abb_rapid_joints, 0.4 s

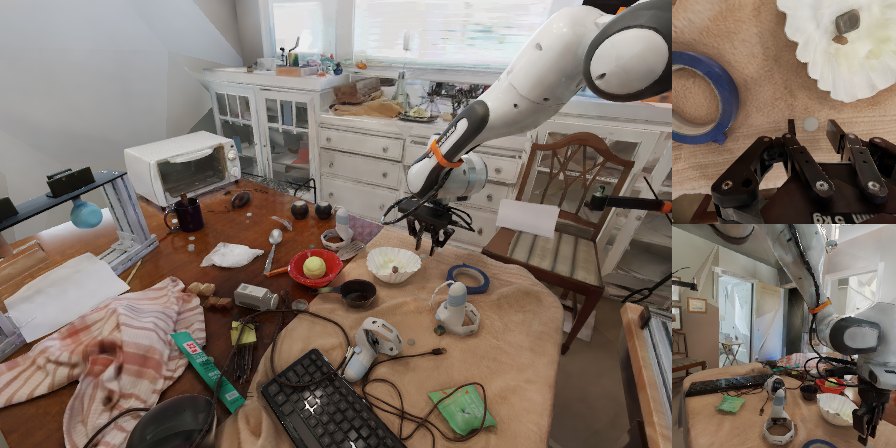R joints -11 50 -17 -101 25 147 54, 570 -290 46, 0 3 -100, 99 -13 0, 42. Camera 386 519 616, 45 -73 -52, -85 -52 0
MoveAbsJ [-11.2,50.0,-16.5,-100.5,25.5,147.3,53.7], vmax, fine, tool0;
g_MoveTo 42.1;

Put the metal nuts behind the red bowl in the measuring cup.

MoveAbsJ [-10.3,53.8,-17.3,-97.8,25.8,148.7,56.9], vmax, fine, tool0;
g_MoveTo 41.8;
